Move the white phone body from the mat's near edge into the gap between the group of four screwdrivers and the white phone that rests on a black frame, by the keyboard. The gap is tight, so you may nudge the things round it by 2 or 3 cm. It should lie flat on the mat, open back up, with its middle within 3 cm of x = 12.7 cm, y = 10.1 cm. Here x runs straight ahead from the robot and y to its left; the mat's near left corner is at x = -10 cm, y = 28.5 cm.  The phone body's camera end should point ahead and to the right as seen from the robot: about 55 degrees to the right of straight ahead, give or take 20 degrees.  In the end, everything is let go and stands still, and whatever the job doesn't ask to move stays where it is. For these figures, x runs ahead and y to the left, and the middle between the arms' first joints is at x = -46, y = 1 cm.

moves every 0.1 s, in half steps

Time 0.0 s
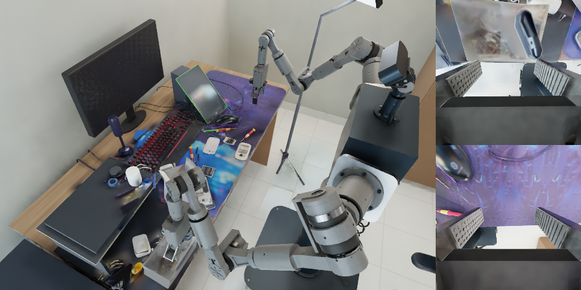C547 R552733549503600503546496589082e599702538 L471732348500600500545500589083e502709328

L501496520501502498500e495494511
L500482569502506494500e479476543
L508462623502514489500e464452580
L522442656499518487500e458430604
L535424662493518488500e459410617
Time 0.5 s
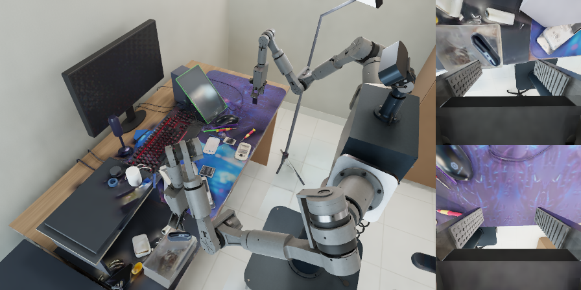C547 R552733549503600502546496589082e598702538 L476723375510599497553497584083e496699343

L544414648489516491500e467400615
L545416621487510494500e479402601
L539428586489506498500e489418579
L525454550493504500500e497446548
L506480520e500478519
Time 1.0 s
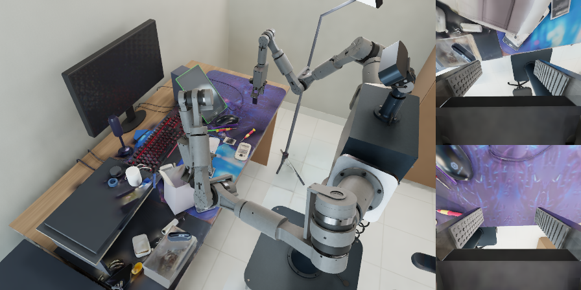C547 R552733549503600502546496589082e598702538 L486707398513598487560502580083e491680364

L498494506
L498498503
L498498503
L498498503
L498498503
hold
L501500506e499498502
L508500517e501494506
L517500533501498503500e502488511
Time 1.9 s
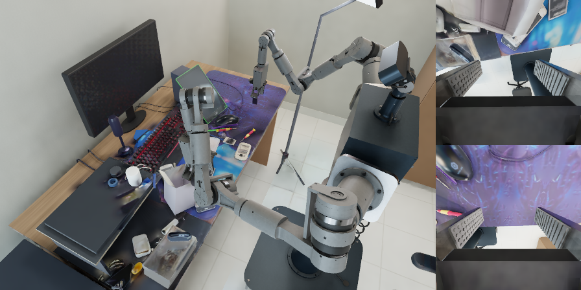C547 R552733549503600502546496589082e598702538 L487707401513598487559502581083e492678366

L527502546499496504500e503484517
L539504557497494505500e505478522
L550506562497492505500e507472526
L560512566497490505500e507470529
L569518567495488504500e511466531
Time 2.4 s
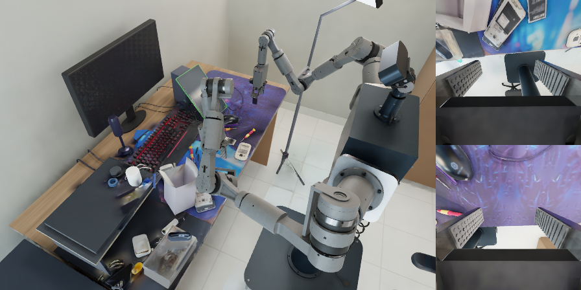C547 R552733549503600502546496589082e598702538 L501710418511598486552506585083e493672372

L575522564494484506500e515462536
L581530558491478506500e516460537
L583536552489472505500e520458539
L580542546488468507500e522456539
L575548540489464509500e525456538
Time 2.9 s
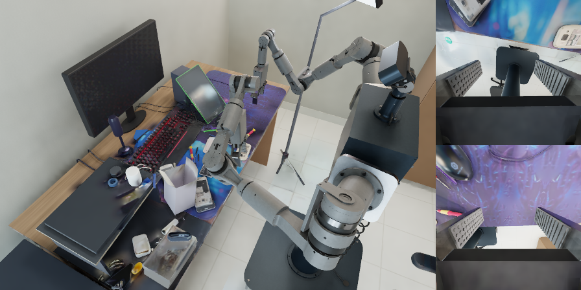C547 R552733549503600502546496589082e598702538 L524720433512597480527516595083e499661382

L567554537489458509500e528456538
L557556533490452512500e529456536
L541556532490448515500e532458535
L528556533493446514500e532460531
L514554538497442515500e532462528
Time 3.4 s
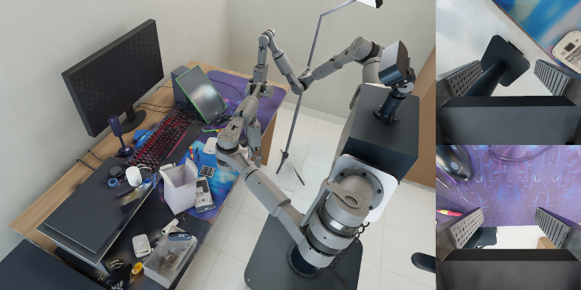C547 R552733549503600502546496589082e598702538 L538735442512597479475524594083e507650391

L499550542501442517500e533464526
L486544546502444518500e534468525
L477538549505446518500e533472522
L469530551509448515500e528474519
L463522550510454514500e526476515
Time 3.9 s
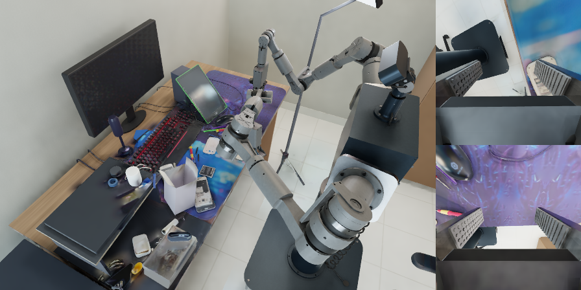C547 R552733549503600502546496589082e598702538 L534746456507599489428513568083e515642397

L459516547510460514500e524480514
L463508545511464512500e521484512
L469504537511472509500e516488508
L475502527507482507500e513492506
L485500516505490503500e509496504
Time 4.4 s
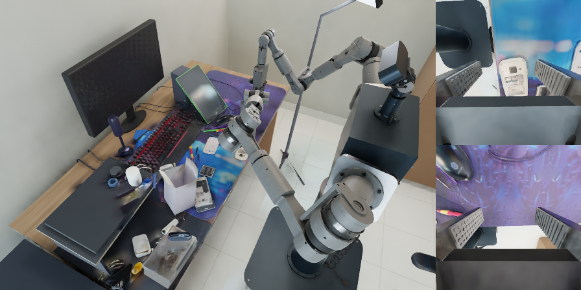C547 R552733549503600502546496589082e598702538 L527748465501600498412502547083e519639400

L494498506e502498501
hold
hold
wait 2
L501518506501494498500e511508505
L498550518507486497500e524516511
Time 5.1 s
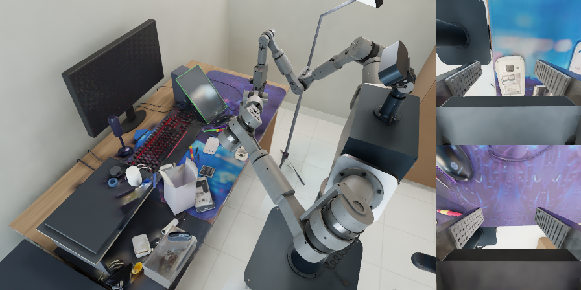C547 R552733549503600502546496589082e598702538 L526751468502600501409501542083e520639400

L491552521508484498500e522514510
L490524508504492501500e511506505
L496504499
hold
hold
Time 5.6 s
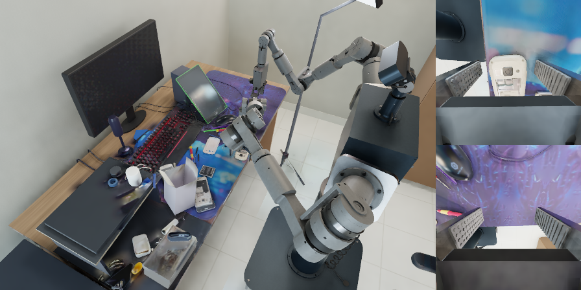C547 R552733549503600502546496589082e598702538 L526757469502600504407500538083e523640401

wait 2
L500500500500500500495
L500500500500500500495
L502500501500500500490
L500500500500500500490
L500500500500500500490
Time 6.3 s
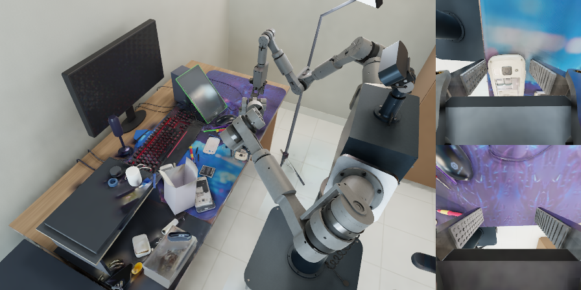C547 R552733549503600502546496589082e598702538 L526756469502600504407500537068e523640401

L500500500500500500490
L500500500500500500490
L502502501500500500490
L500502500500500500490
L498500499498500499495
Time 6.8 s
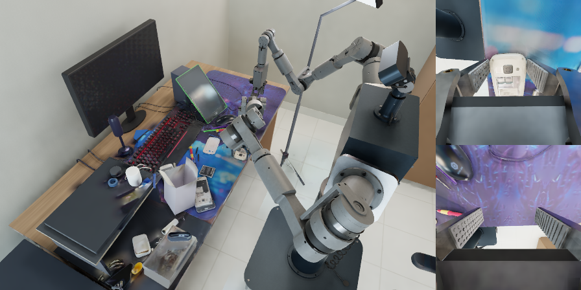C547 R552733549503600502546496589082e598702538 L526756470502600505407500537061e523640401

L501500498498502499495
L503490499500500500495
L500476500500500500505
L498484499
L499482502502518501500e508478503
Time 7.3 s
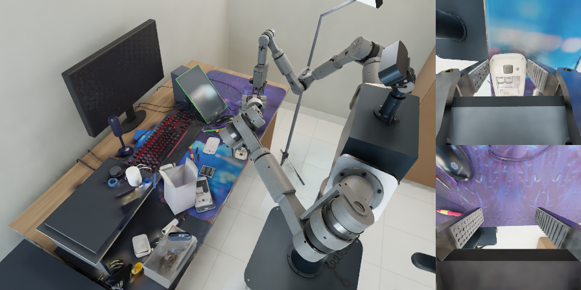C547 R552733549503600502546496589082e598702538 L526753469503600504408501540061e522638401

L500474500501534503500e506472502
L494482501501520503500
L499484502500520500500
L500478500499534502500
L502486501501566503500
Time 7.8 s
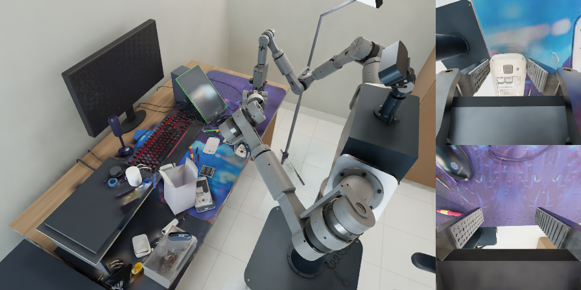C547 R552733549503600502546496589082e598702538 L526748469502600504427499568061e522634401

L501494503502596504500
L502498501502602504500
L503500499502602504500
L501500498502602504500
L501500498501602506500
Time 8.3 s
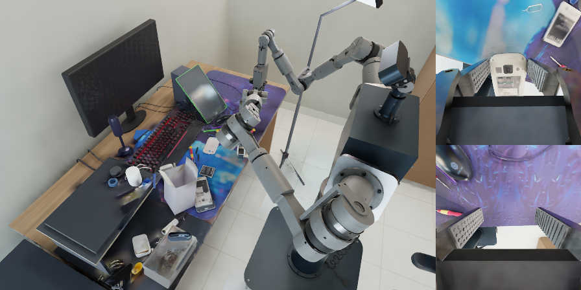C547 R552733549503600502546496589082e598702538 L526747469502600504520495598061e518636399

L502500501501602506500
L502500501501600503500
L500500500501590503500
L501500498502582504500
L501500498501544503500
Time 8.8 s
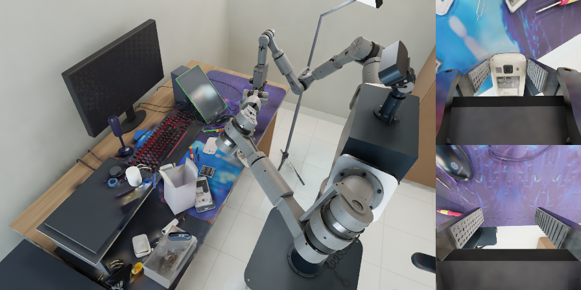C547 R552733549503600502546496589082e598702538 L526747469502600504587496549061e516639398

L500500500500506500500
hold
hold
hold
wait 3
L492500502e500504500
